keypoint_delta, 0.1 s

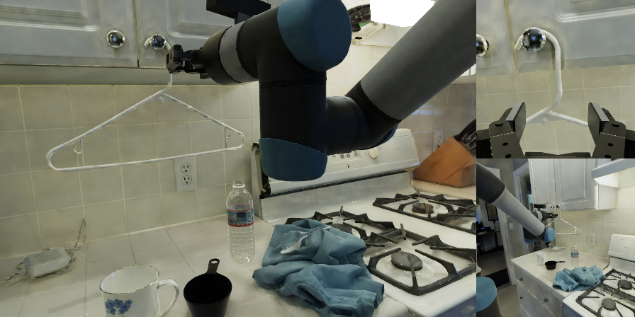R -81 -76 551, -58 0 81, 81 12 58, 52. Camera 359, -1 16 99, 100 4 0

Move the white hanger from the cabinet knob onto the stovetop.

R494500510503501504495500498
